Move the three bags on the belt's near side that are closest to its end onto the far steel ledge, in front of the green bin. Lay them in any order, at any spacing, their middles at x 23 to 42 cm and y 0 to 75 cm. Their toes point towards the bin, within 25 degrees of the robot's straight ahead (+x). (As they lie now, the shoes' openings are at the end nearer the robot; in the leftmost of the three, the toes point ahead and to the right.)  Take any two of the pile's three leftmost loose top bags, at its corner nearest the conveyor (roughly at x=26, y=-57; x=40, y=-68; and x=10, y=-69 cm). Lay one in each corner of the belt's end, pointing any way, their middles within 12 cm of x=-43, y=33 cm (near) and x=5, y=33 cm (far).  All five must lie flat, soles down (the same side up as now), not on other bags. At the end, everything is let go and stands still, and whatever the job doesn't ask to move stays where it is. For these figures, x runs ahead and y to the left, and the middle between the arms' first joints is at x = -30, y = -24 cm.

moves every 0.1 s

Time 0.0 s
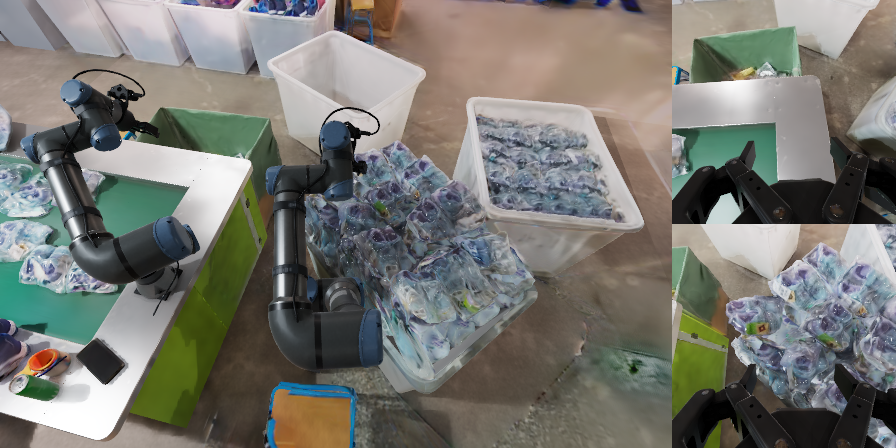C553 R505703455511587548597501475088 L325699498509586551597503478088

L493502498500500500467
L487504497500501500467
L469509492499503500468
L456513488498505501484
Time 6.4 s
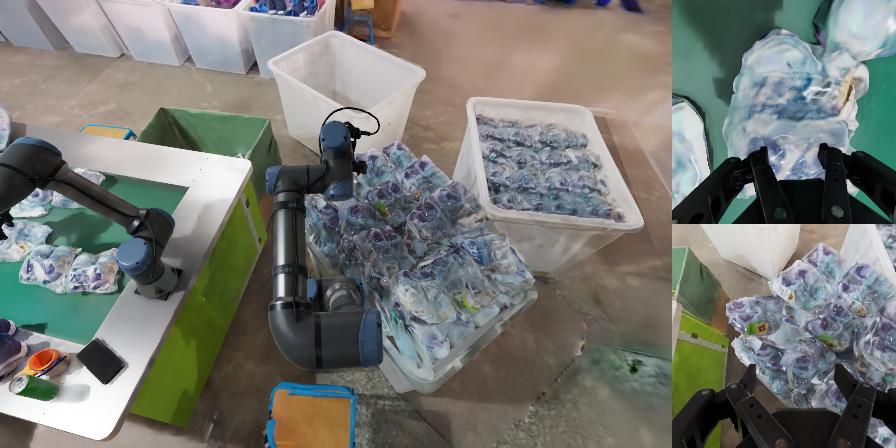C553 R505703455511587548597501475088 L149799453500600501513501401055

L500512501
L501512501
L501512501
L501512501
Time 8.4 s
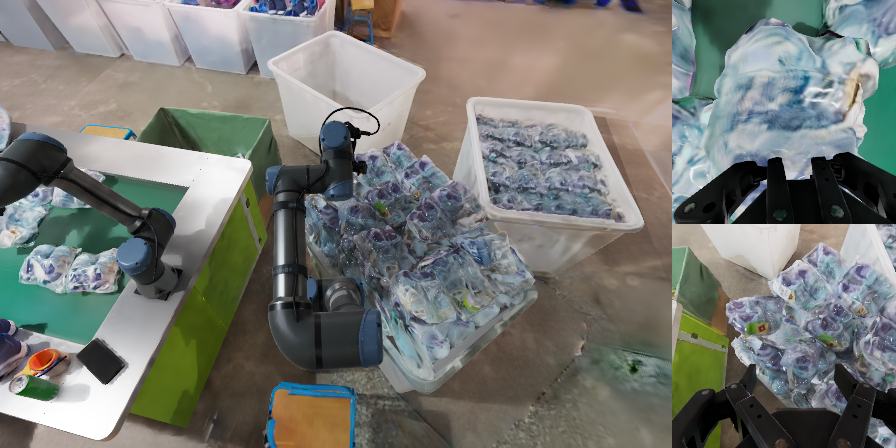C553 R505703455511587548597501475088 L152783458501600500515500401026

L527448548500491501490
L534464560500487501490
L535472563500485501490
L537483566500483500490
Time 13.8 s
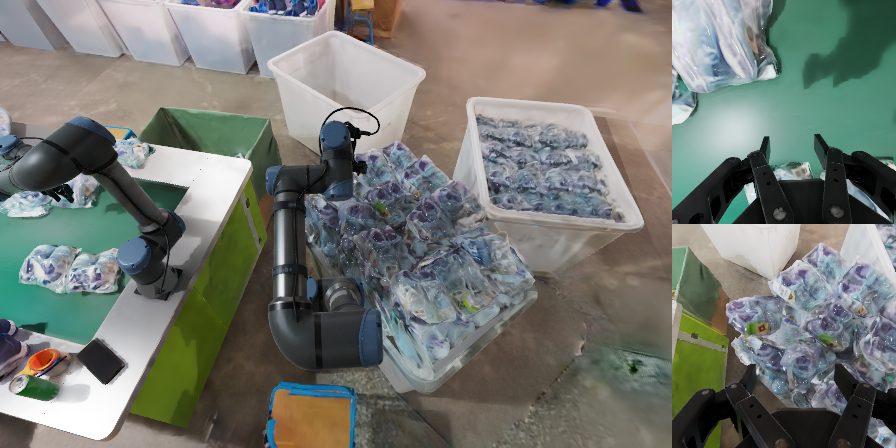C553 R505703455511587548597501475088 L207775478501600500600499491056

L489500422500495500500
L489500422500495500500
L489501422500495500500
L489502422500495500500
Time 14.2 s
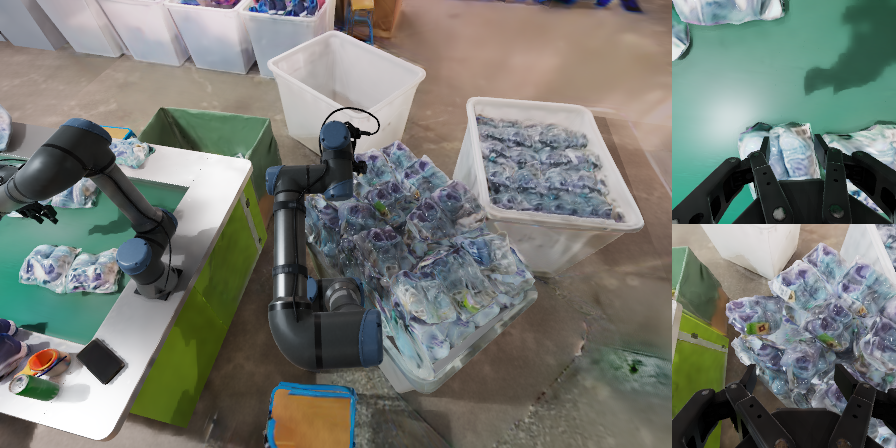C553 R505703455511587548597501475088 L203776450501600500600499497056

L489508422500496500500
L489512423500497500500
L491524432500497500500
L492531441
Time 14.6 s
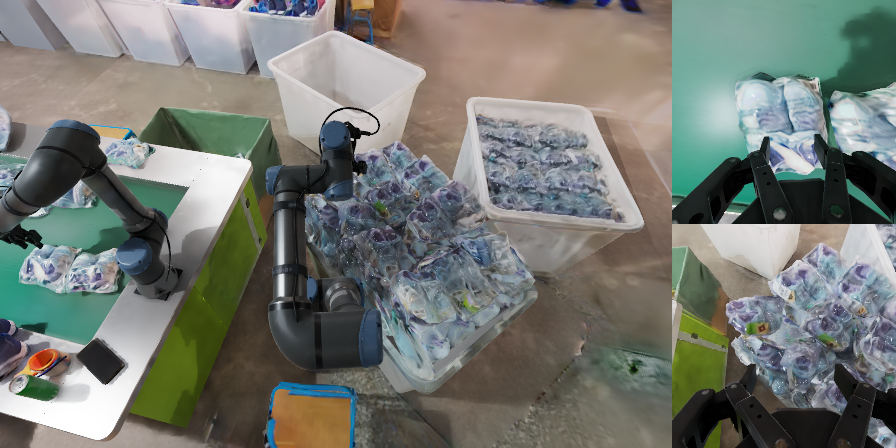C553 R505703455511587548597501475088 L200781423500600500600500501056

L495537461
L497537475
L500529491
L500521495
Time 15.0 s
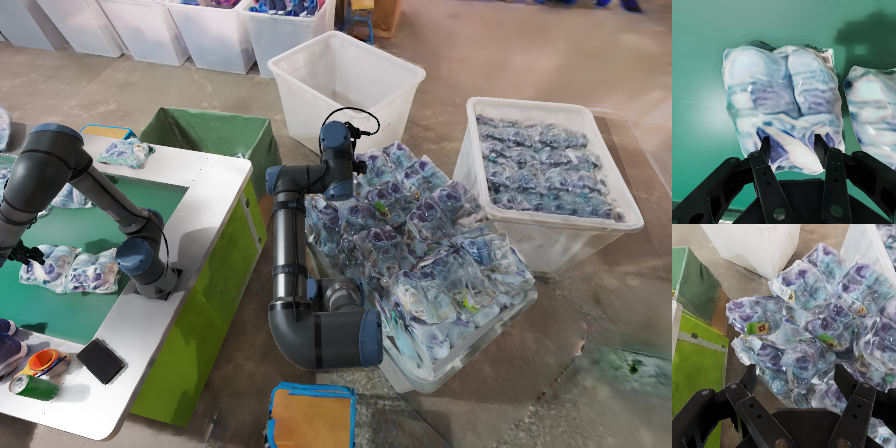C553 R505703455511587548597501475088 L199793415500600500600500502056

L500509499
L500504500
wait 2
L500504500500499500500
L500508499
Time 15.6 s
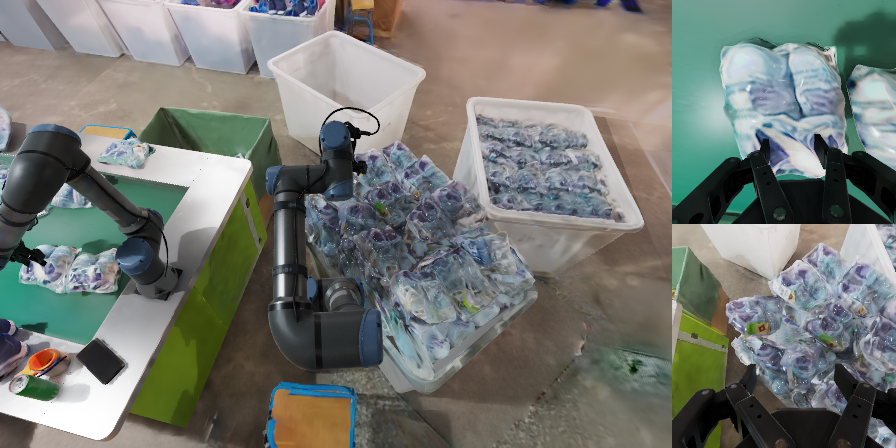C553 R505703455511587548597501475088 L198795414500600500600500502056

L500512498500498500500
L500511497
L500511498
L500511499
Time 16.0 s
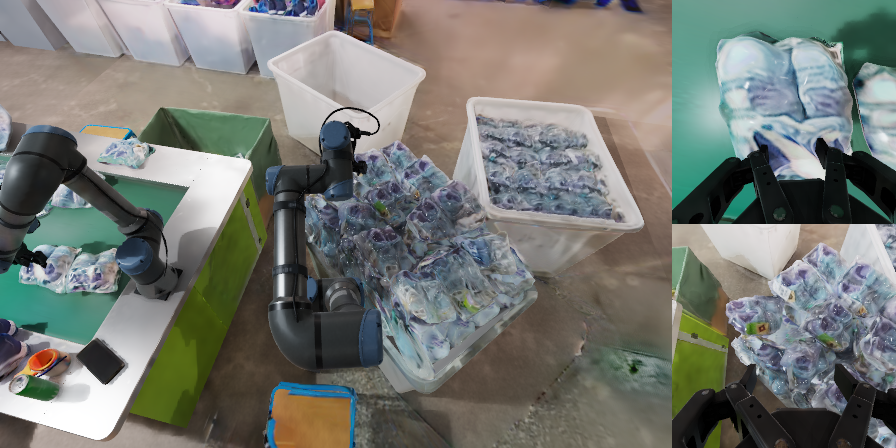C553 R505703455511587548597501475088 L198798414500600500600500504056

L500512500
L500512500
L501512500
L501512500
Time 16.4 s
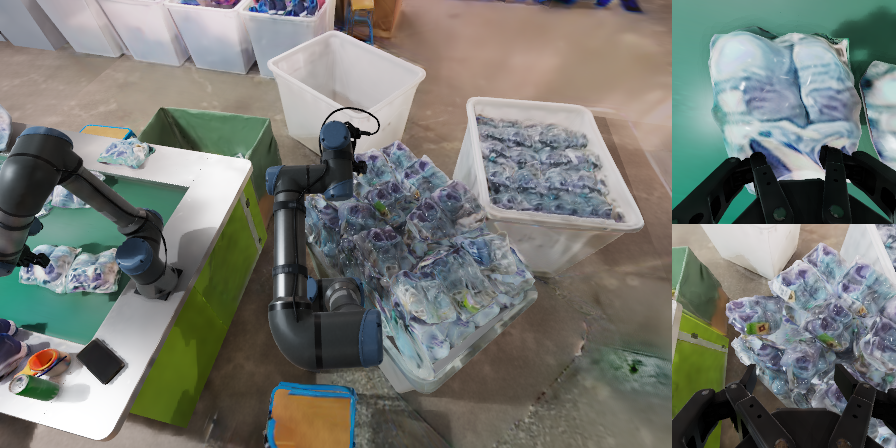C553 R505703455511587548597501475088 L198802414500600500600500504056

L501512500
L500508500
L500505500500500500460
L500503500500500500460
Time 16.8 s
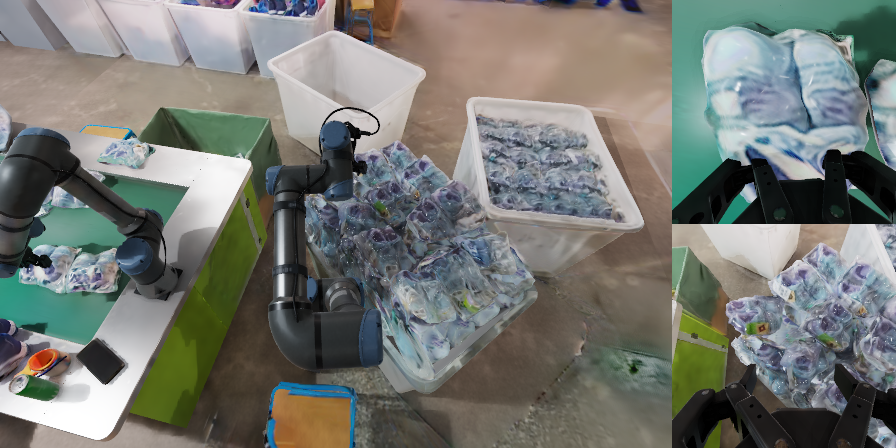C553 R505703455511587548597501475088 L198805414500600500600500504047

L500503500500500500460
L501502500501500500461
L501501500501500500475
L501500500500500500475
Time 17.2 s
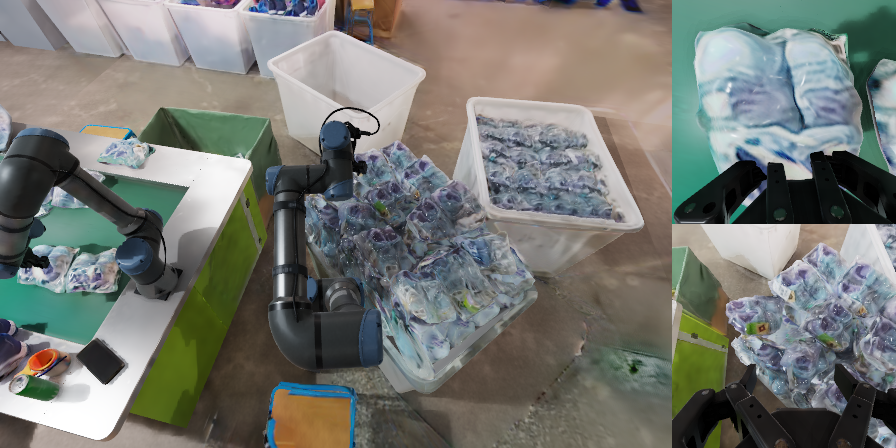C553 R505703455511587548597501475088 L198805414500600501600500504026

L501500500500500500475
hold
hold
hold
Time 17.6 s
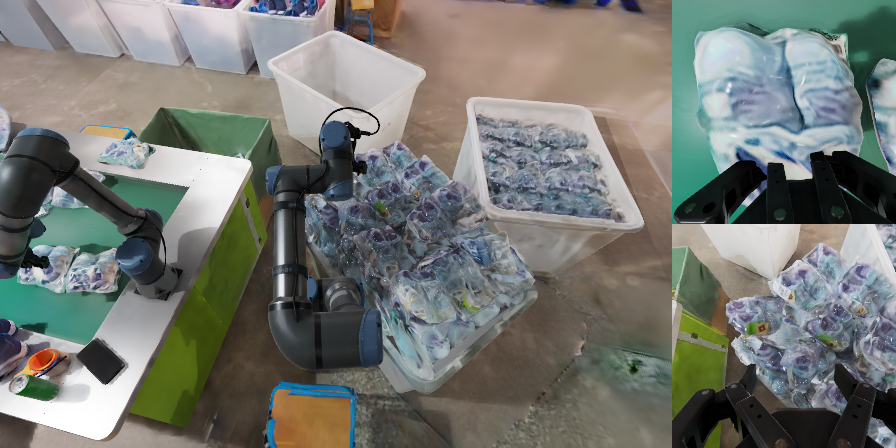C553 R505703455511587548597501475088 L198805414500600500600500504026

L500494501
L500488501
L500469501
L500455501
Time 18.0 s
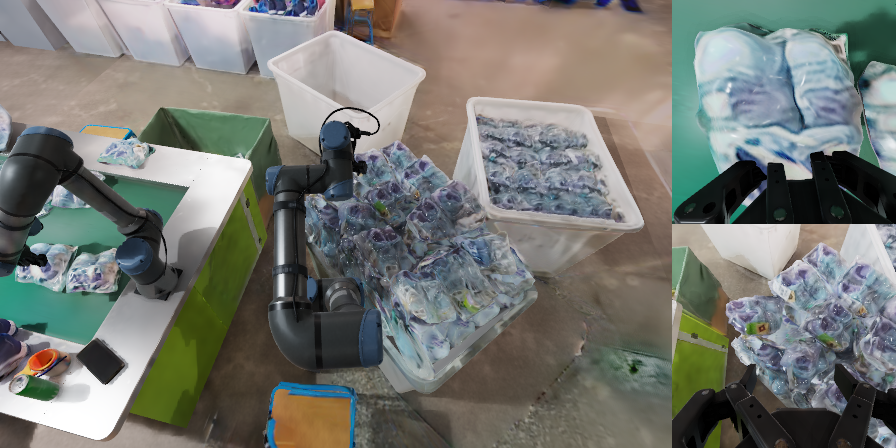C553 R505703455511587548597501475088 L199799414500600501600500504026

L505439511
L510434521
L519440539500501500490
L525450549500502500490
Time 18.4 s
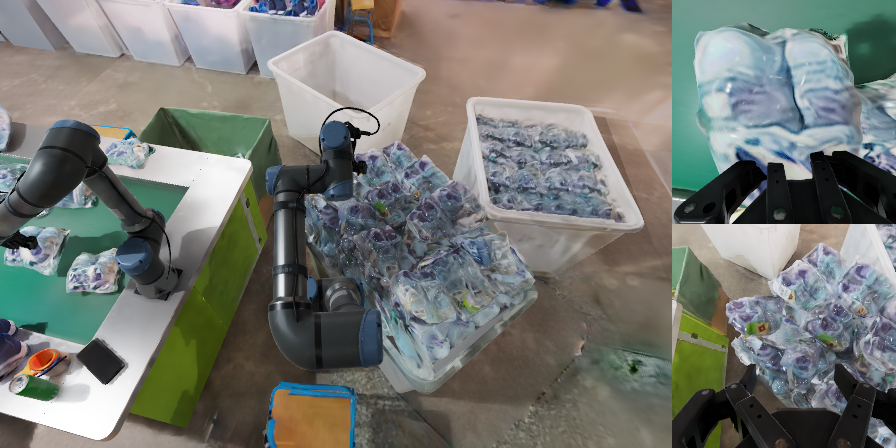C553 R505703455511587548597501475088 L203778422501600501600499503026

L532466561500503500490
L534473564500503500490
L535485566500504500490
L537490567500504500490
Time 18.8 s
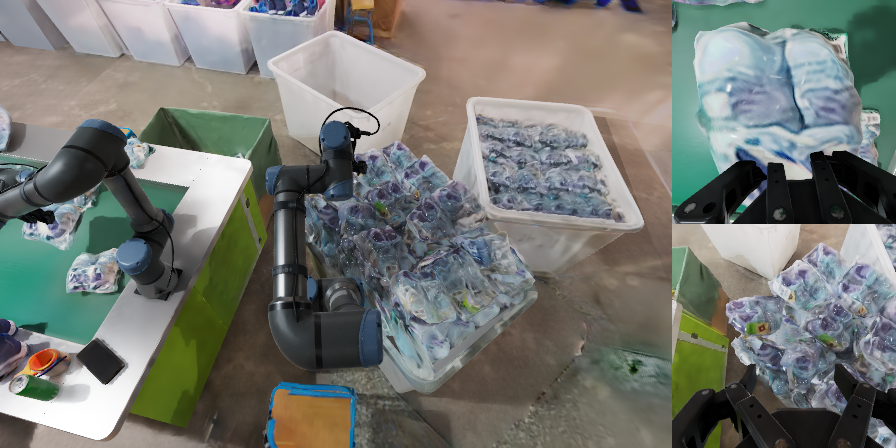C553 R505703455511587548597501475088 L215769445501600501600499499026

L536495567500504501490
L538498568500504500490
L537500568500505500490
L537500568500505500490
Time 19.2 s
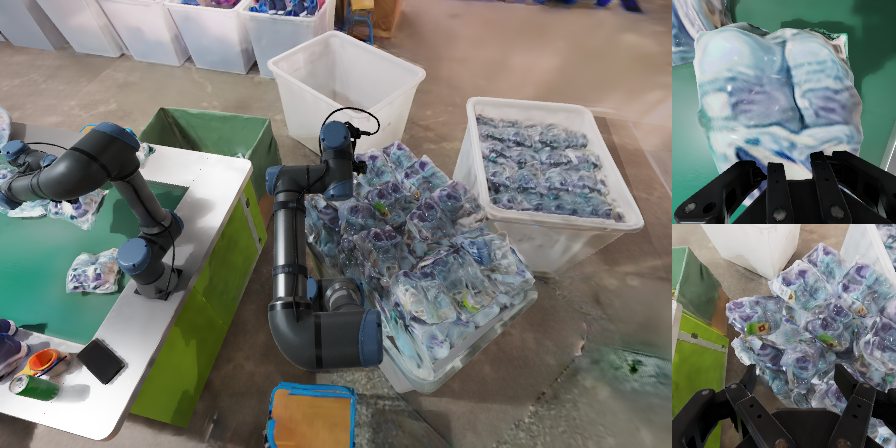C553 R505703455511587548597501475088 L229769470501600500600499493026

L537500568500505500490
L536500568500505500490
L536500569500506500490
L536500568500505500490
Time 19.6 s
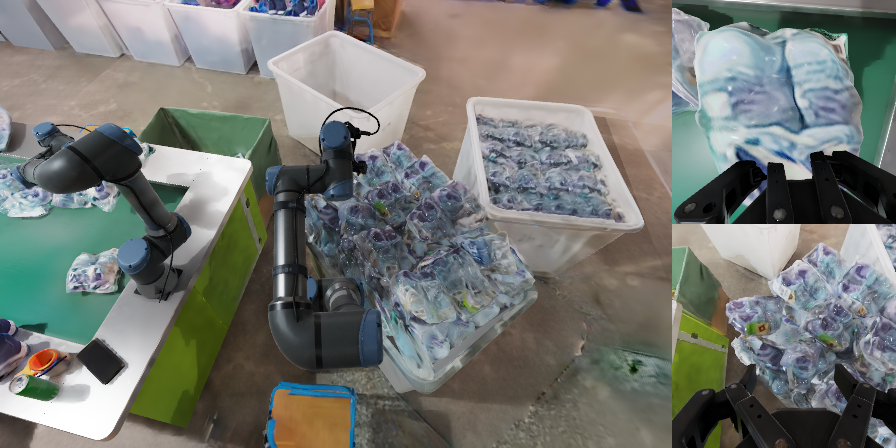C553 R505703455511587548597501475088 L242769494501600500599499487026

L537500568500505500490
L536500568500505500490
L537501568500505500490
L537501568500505500490
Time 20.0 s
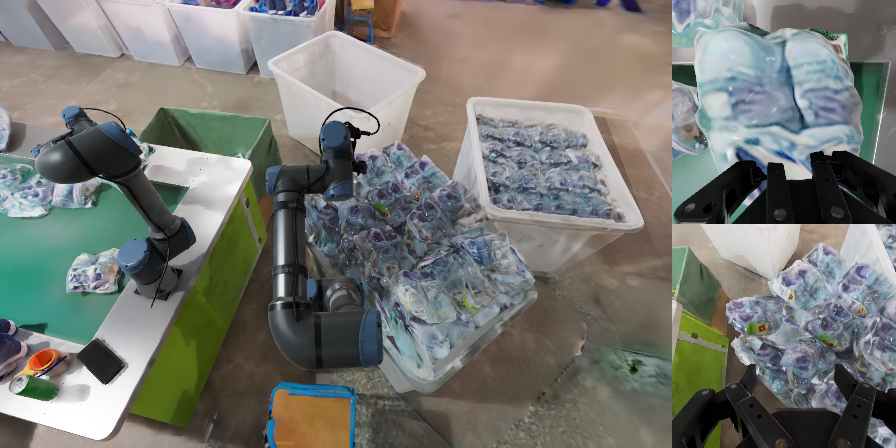C553 R505703455511587548597501475088 L255769519501600500598499481026

L538502568500504500490
L537503568500504500490
L537510567500504500490
L536515566500504500490
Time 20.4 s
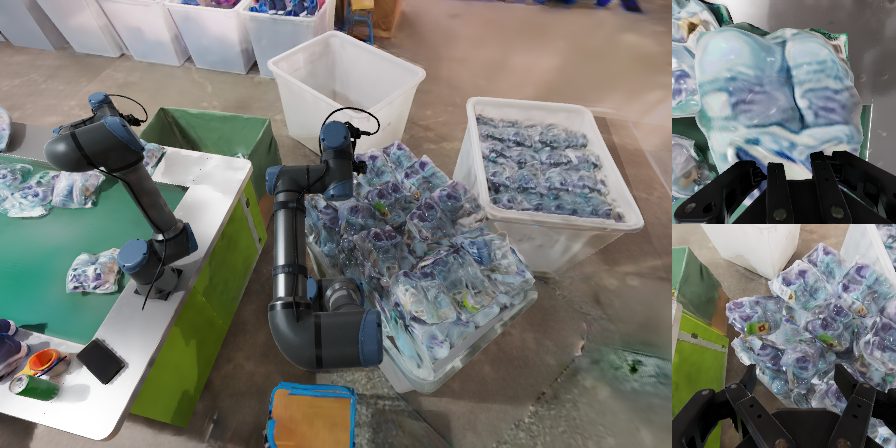C553 R505703455511587548597501475088 L268771543501600500597499476026

L534528562500503500490
L531536559500502500490
L523546542
L517549530
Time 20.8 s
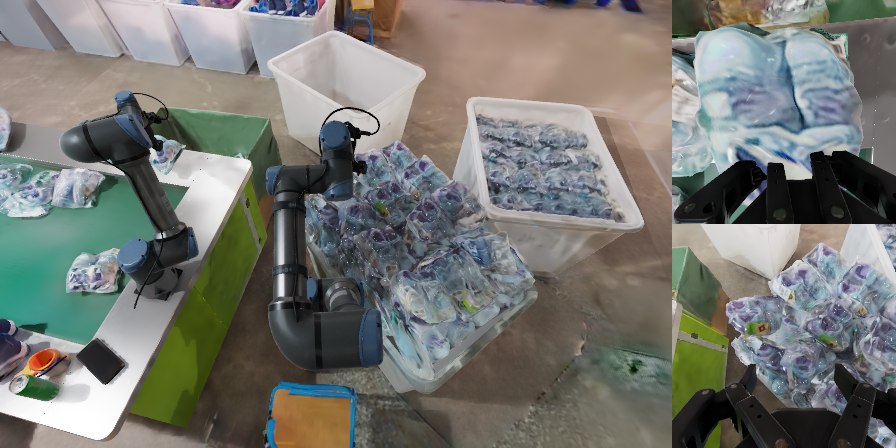C553 R505703455511587548597501475088 L278784562501600500596499473026

L508545513
L505539507
L501525501
L501517500
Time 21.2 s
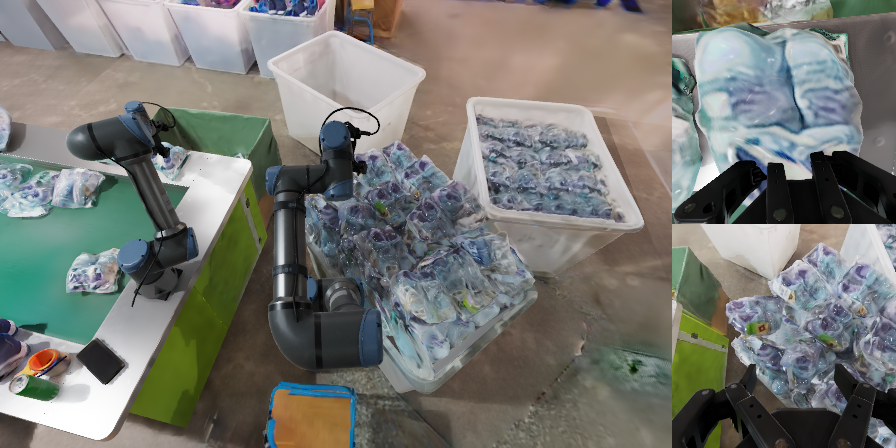C553 R505703455511587548597501475088 L279796564501600500596499473026

L501508500500501500530
L501505500500501500530
L501502500500501500530
L501502500500500500521
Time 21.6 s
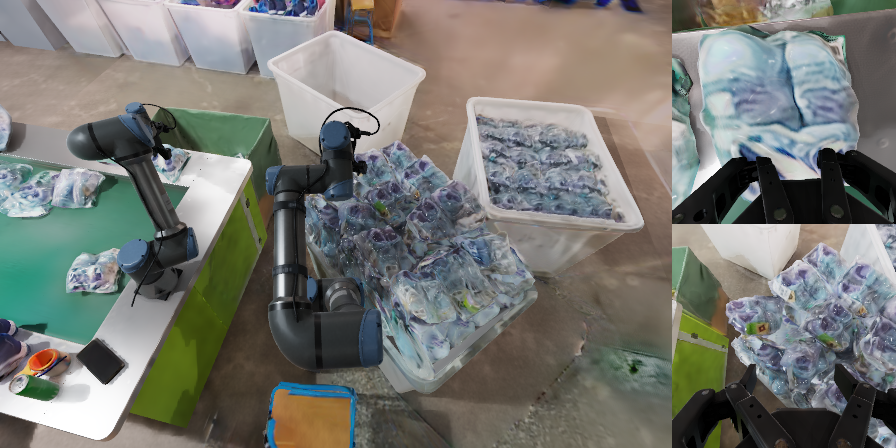C553 R505703455511587548597501475088 L279798564500600500596500473051

L501502500500500500509
hold
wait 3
L500493500
L500486500
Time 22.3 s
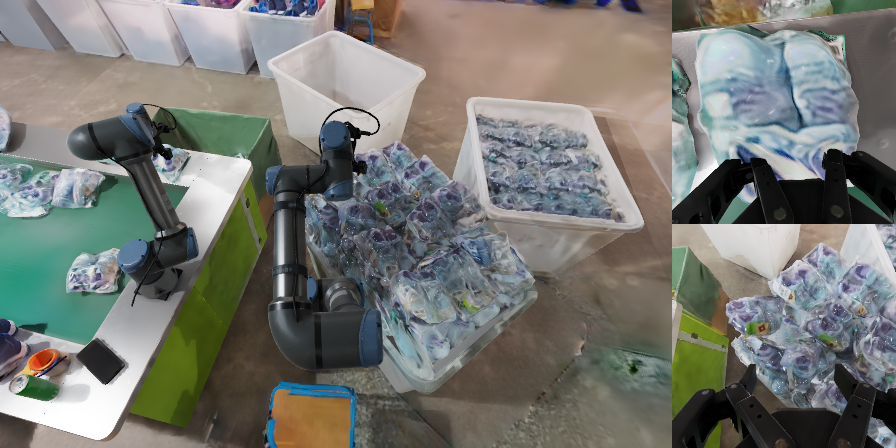C553 R505703455511587548597501475088 L280798564501600500596499473055

L499468498
L498455497
L495449478
L491452462500499500500
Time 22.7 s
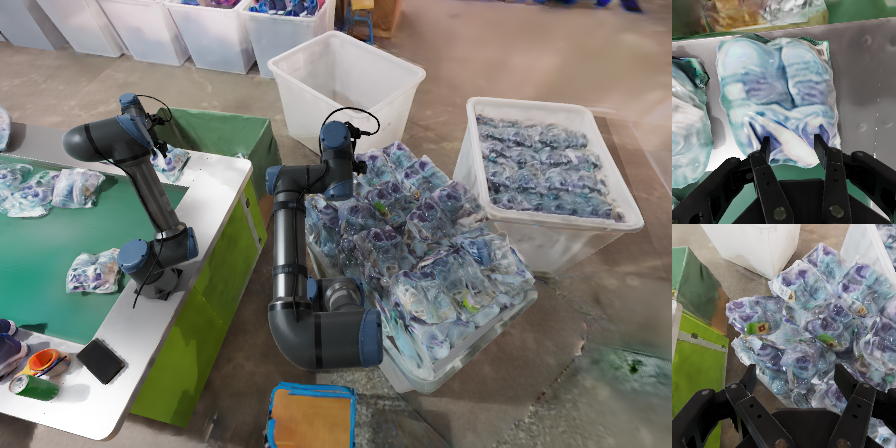C553 R505703455511587548597501475088 L279784560501600500596499473055

L488464440500497500500
L486475432500496500500
L485488424501496501500
L484491424501496501500
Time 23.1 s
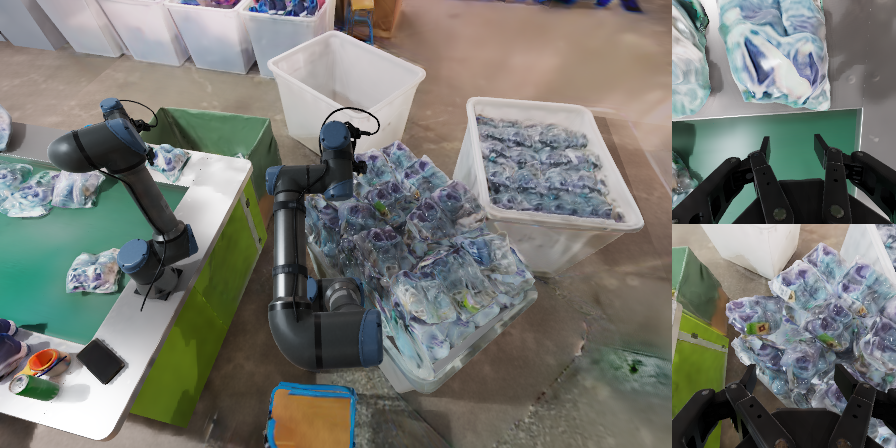C553 R505703455511587548597501475088 L275776535500600500597500477055

L484496423501496500500
L484497423500495500500
L485499424500495500500
L485499424500495501500
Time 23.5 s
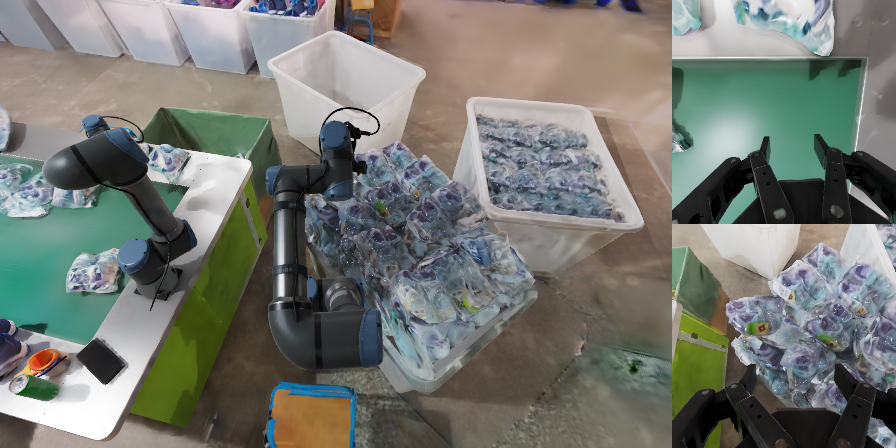C553 R505703455511587548597501475088 L269775507501600500598499483055

L485499424500495500500
L485499424500494500500
L485499423500494500500
L485499423501494500500
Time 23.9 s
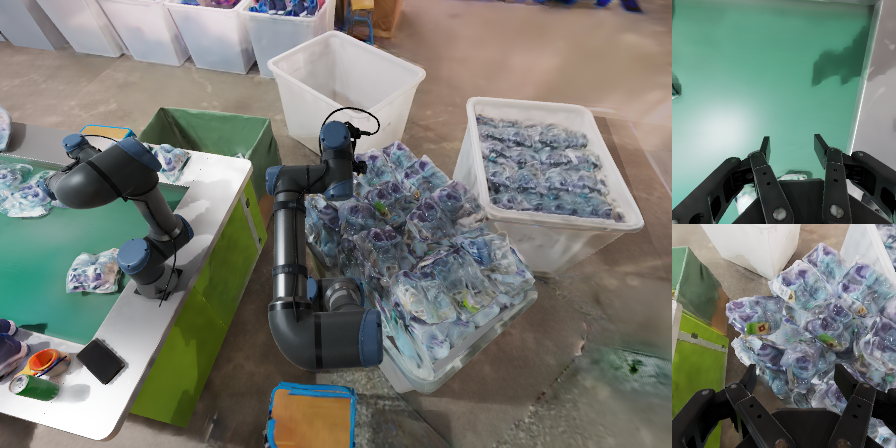C553 R505703455511587548597501475088 L264775480501600500599499490055

L485499423501495500500
L486499424500494500500
L486500423500495500500
L486500423500495500500
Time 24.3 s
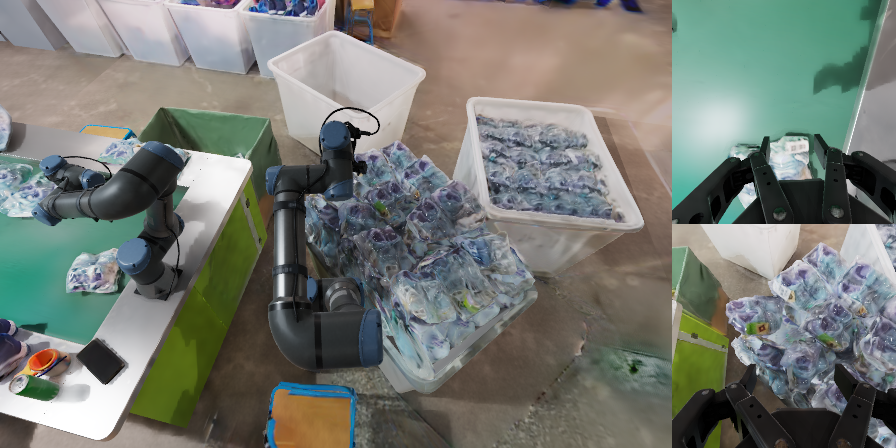C553 R505703455511587548597501475088 L259775452501600500600499496055

L485501423500495500500
L486502424500495500500
L486508424500495500500
L486513424500496500500
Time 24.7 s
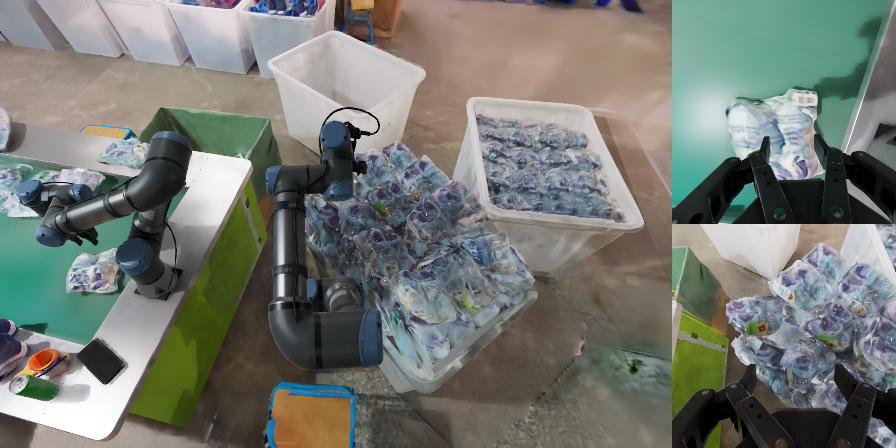C553 R505703455511587548597501475088 L254777425501600500600499502055

L488524434500497501500
L491530442500498501500
L496536462
L498535475
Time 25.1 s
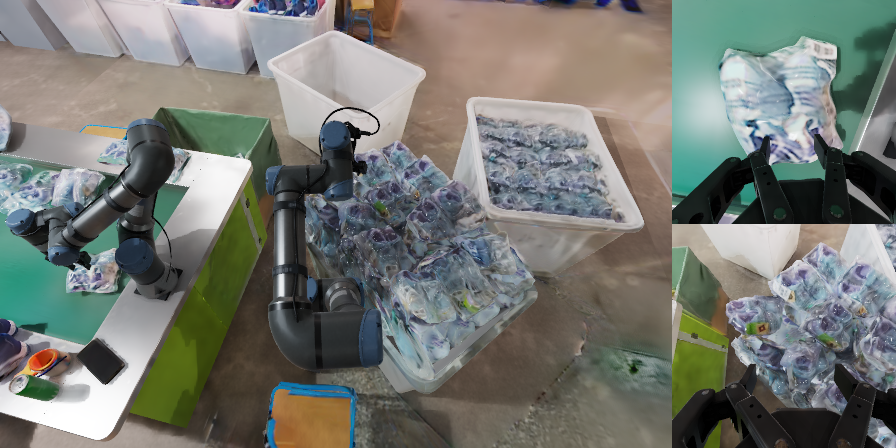C553 R505703455511587548597501475088 L251788406500600500600500505055

L499527491
L499519496
L499508500
L500503500
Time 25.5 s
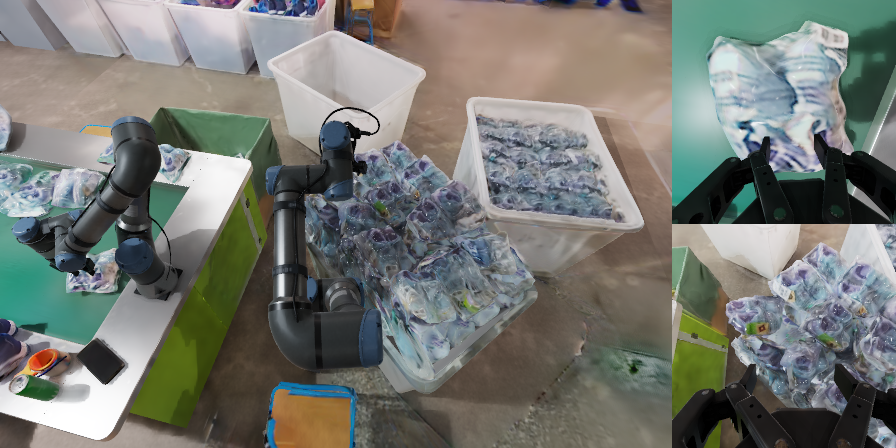C553 R505703455511587548597501475088 L251794404500600500600500505055

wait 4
L499503500
L497507501
L496511501
L498509502
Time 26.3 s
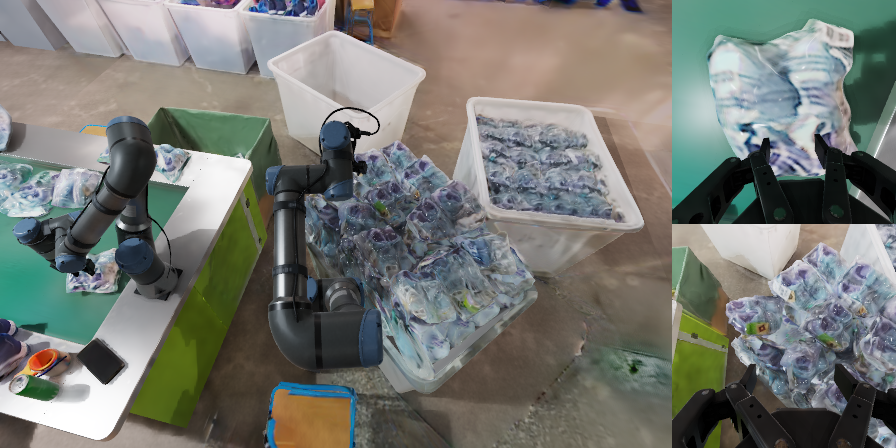C553 R505703455511587548597501475088 L250796404500600500600500505055

L500509501
L500509501
L500511500
L500511500
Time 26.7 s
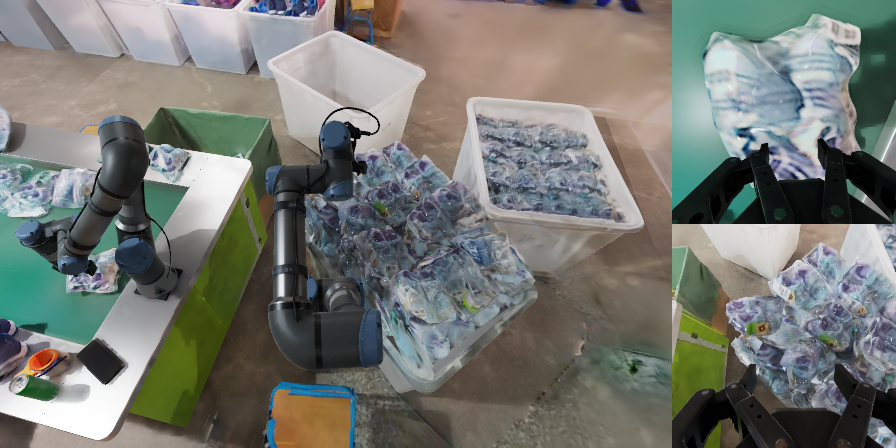C553 R505703455511587548597501475088 L250800404500600500600500505055

L501512501
L501512500
L501512500
L500509500
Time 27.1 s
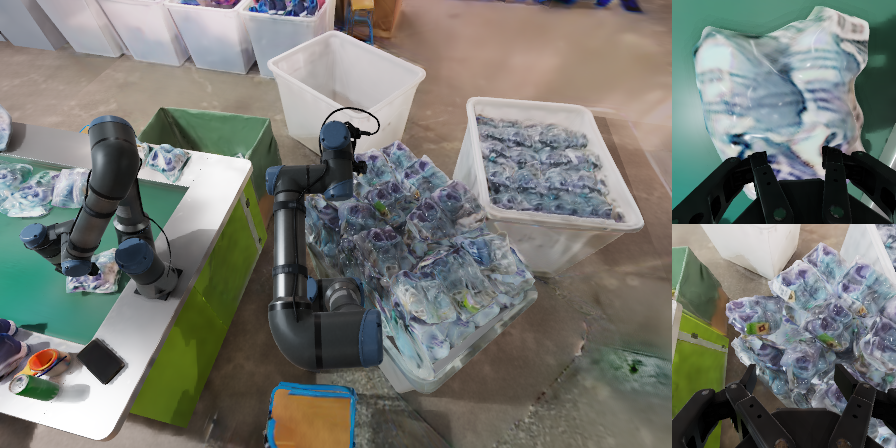C553 R505703455511587548597501475088 L250804404500600500600500505055

L500506501500499500460
L500503501500499500460
L501502501500499500460
L501501500500500500462
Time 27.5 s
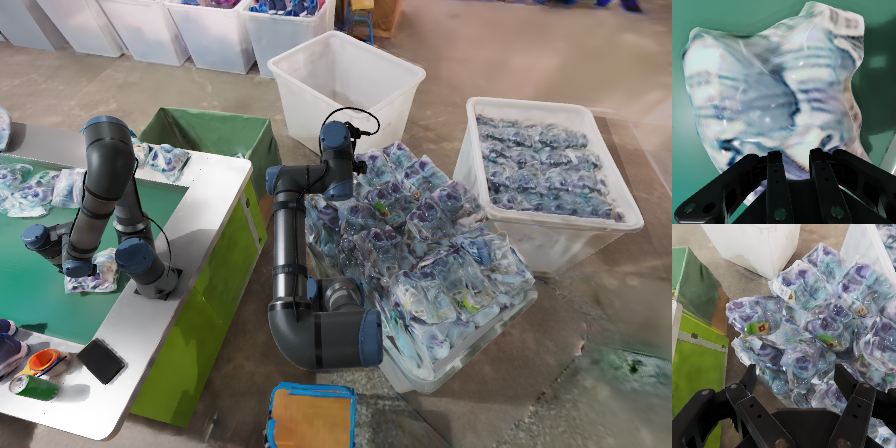C553 R505703455511587548597501475088 L250805404500600500600500506026

L500501500500500500475
L501501500500500499475
L500493500500500499475
L500486500
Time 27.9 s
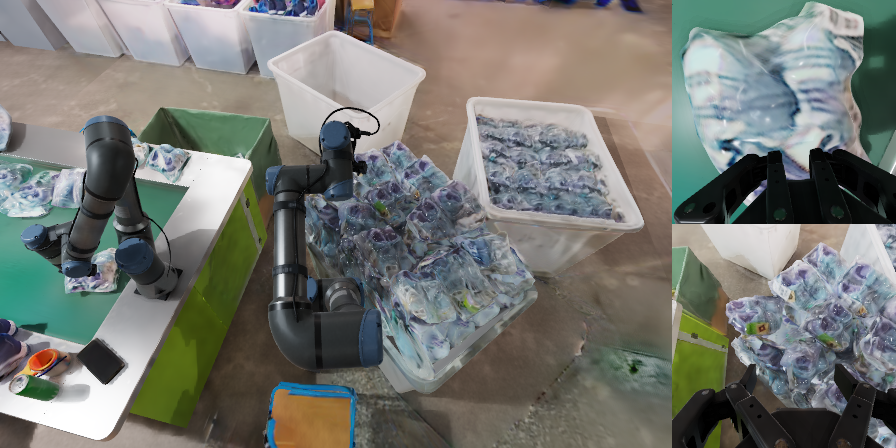C553 R505703455511587548597501475088 L250804404501600500600499506026

L500466501
L500451502
L500435515
L502433528
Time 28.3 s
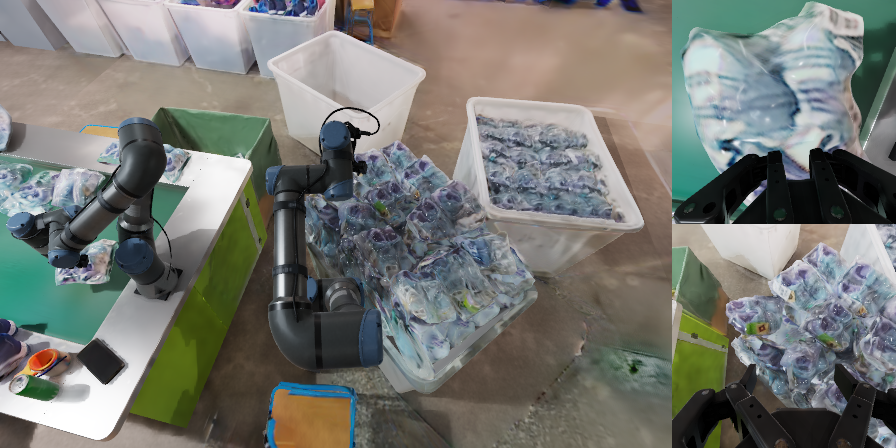C553 R505703455511587548597501475088 L251786407501600501600499506026

L508442549500502501490
L513453560500503501490
L523469570500504501490
L528476571500504500490
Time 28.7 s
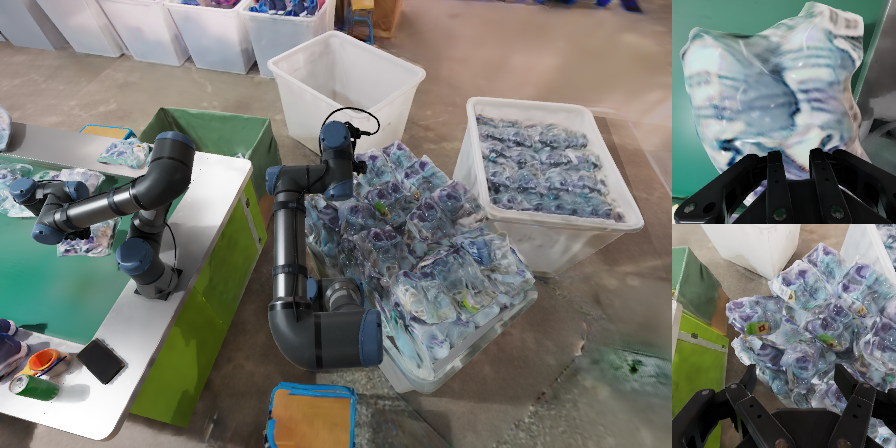C553 R505703455511587548597501475088 L256771429500600500600500502026

L538488569500504500490
L542492567500505500490
L546497566500505500490
L546498566500505500490
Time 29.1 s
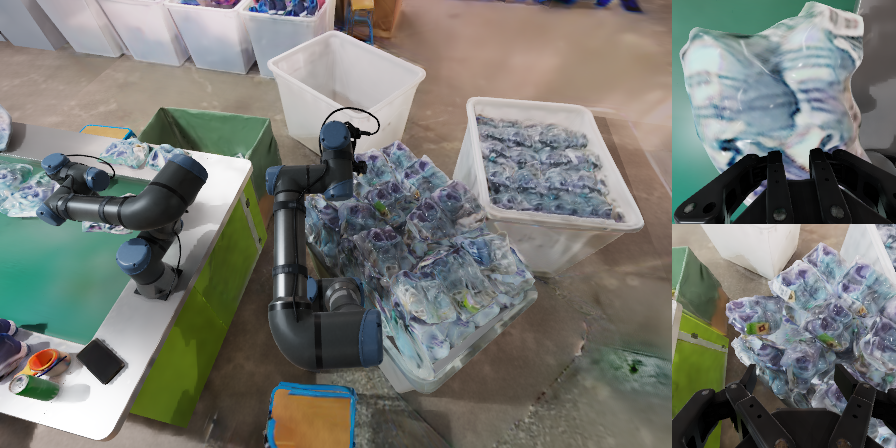C553 R505703455511587548597501475088 L271768453501600500600499496026

L546499566500505501490
L547500566500506501490
L547500566500506500490
L546500566500506500490
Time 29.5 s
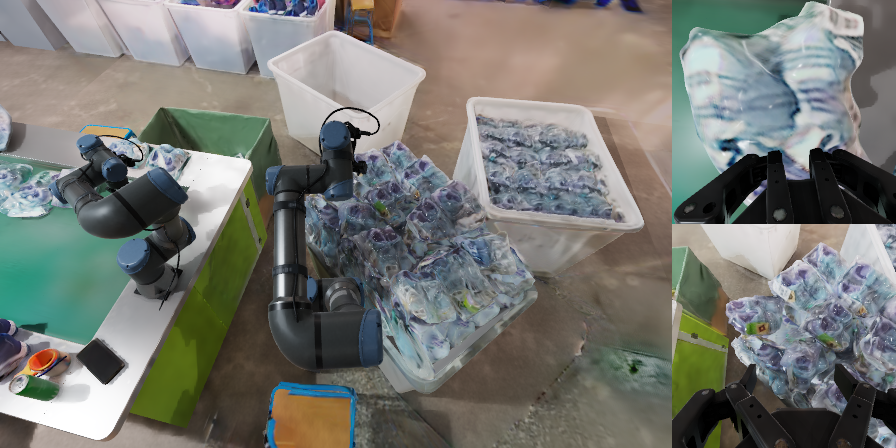C553 R505703455511587548597501475088 L288768477501600500599499489026

L546500567500506500490
L546500567500506500490
L547500566500505500490
L547500566500505500490
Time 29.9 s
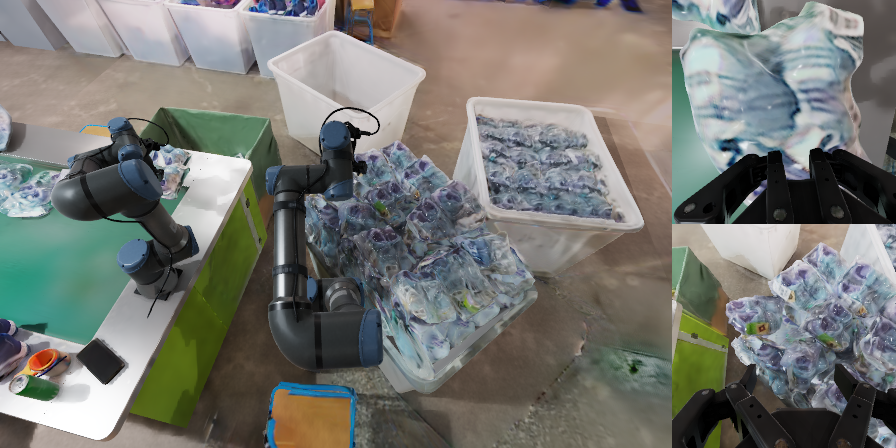C553 R505703455511587548597501475088 L305768501501600500598499482026

L547501566500505501490
L546502566500505500490
L547507566501504500490
L546511566501504500490
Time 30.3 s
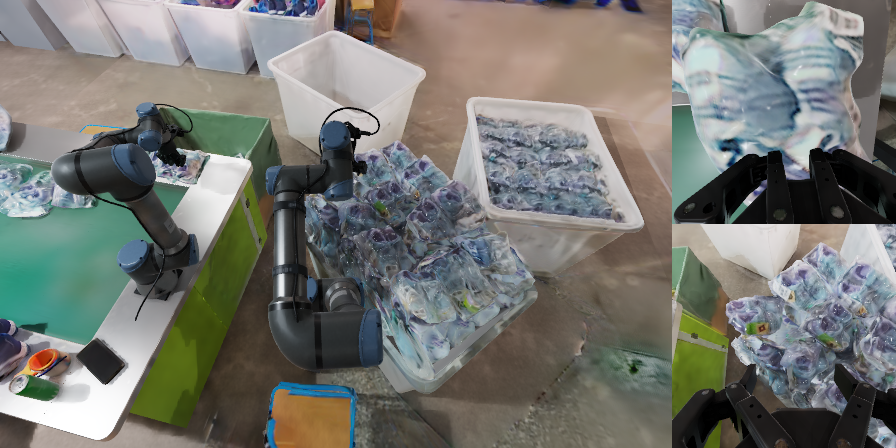C553 R505703455511587548597501475088 L322770525501600500597499477026

L544524562500504500490
L542532559500504500490
L532545544
L524550533
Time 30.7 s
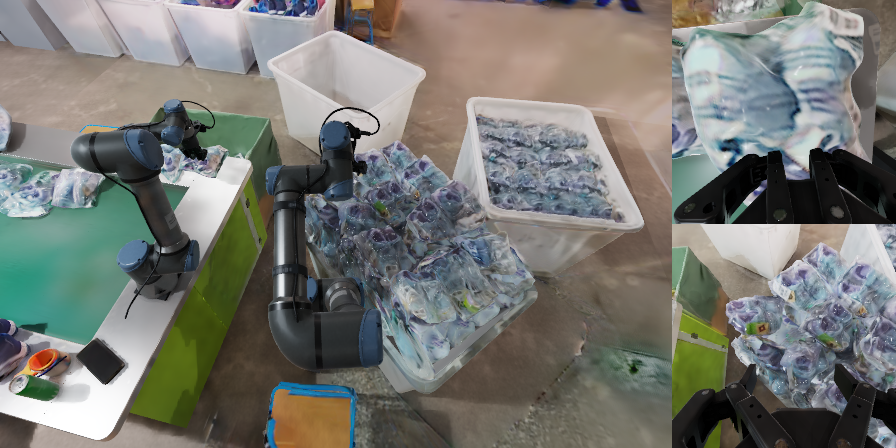C553 R505703455511587548597501475088 L335782544501600500596500473026

L511548516
L506542509
L501526502
L501518500
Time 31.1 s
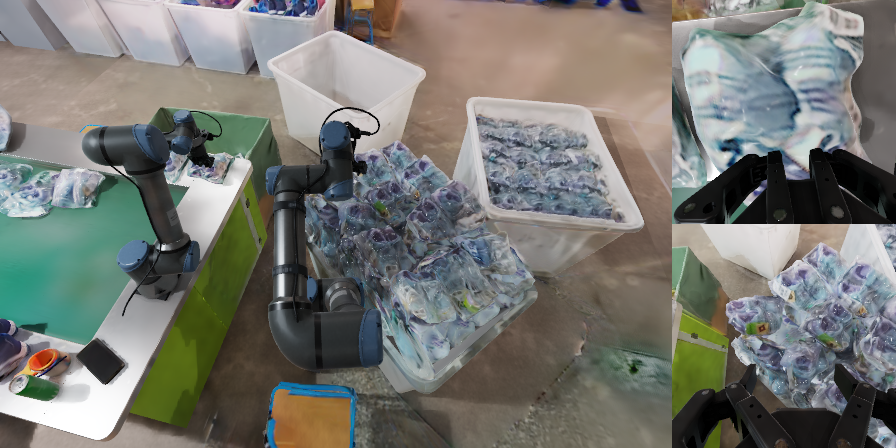C553 R505703455511587548597501475088 L337796547500600500596500473026

L501508500500500500530
L501506500500500500530
L501502500500500500530
L501501499500500500521
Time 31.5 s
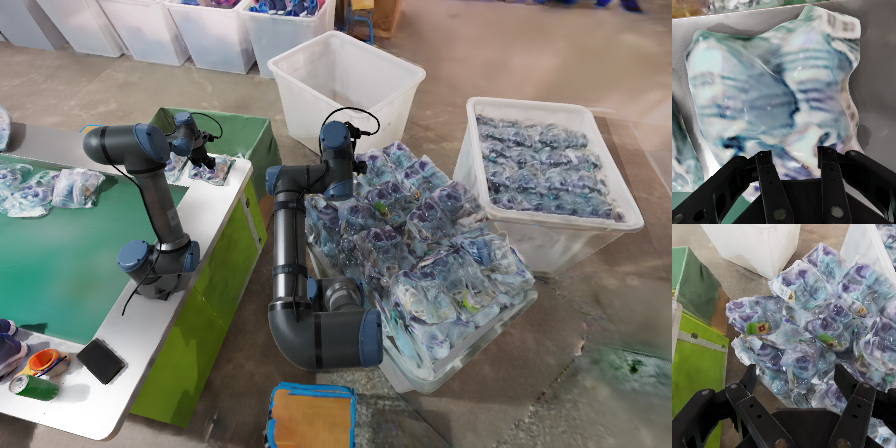C553 R505703455511587548597501475088 L337797547500600500596500473051

L501501499500500500509
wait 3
R504500498500501500500 L500493500
R508500497500503500500 L500487500
R517500492500506500500 L501467500
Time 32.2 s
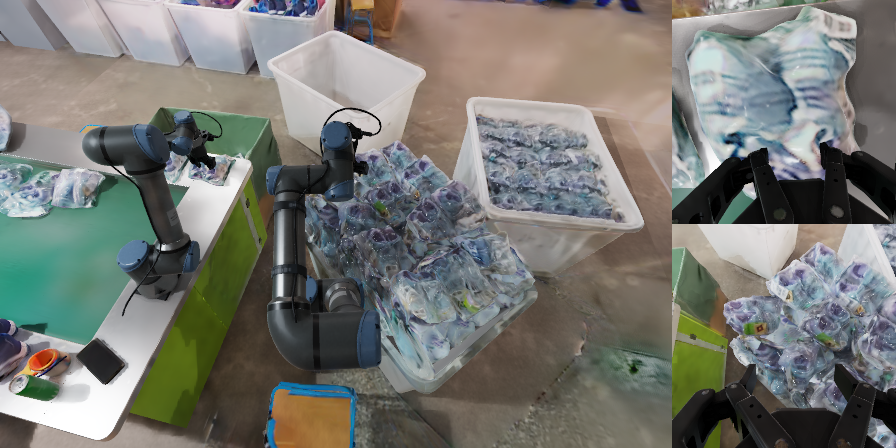C553 R507703455512587548596501473088 L337795547501600500596499473055

R523500489500508500500 L502453500
R533500482500511500500 L515438498500505500500
R538500479500513500500 L527435495500509500500
R543501473500515500500 L546439492501515500500
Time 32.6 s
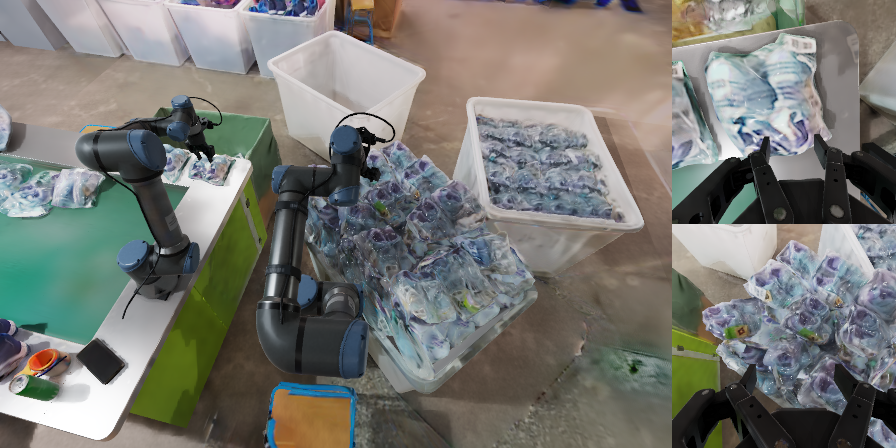C553 R518703448519587546592501460088 L344775545501600500594499466055

R544501469500516500500 L555447489501517500500
R545501464500517500500 L566459487501521500500
R545500460500518500500 L569465486500522501500
R544501457500518500500 L573474485500525501500
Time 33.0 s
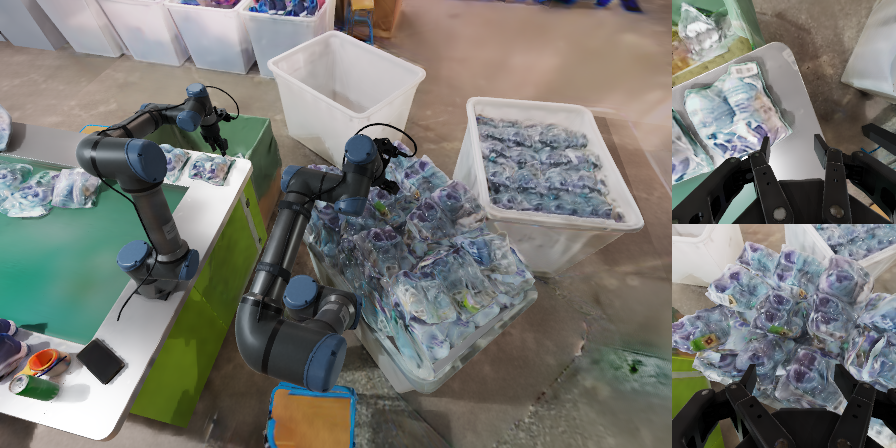C553 R535703435528587540581501441088 L367760541500600500582500443055

R542501454500519500500 L573477485500526500500
R537501454500518500500 L574484485500528500500
R534500453500518500500 L575486485500528500500
R528500455499515500500 L576489485500530500500
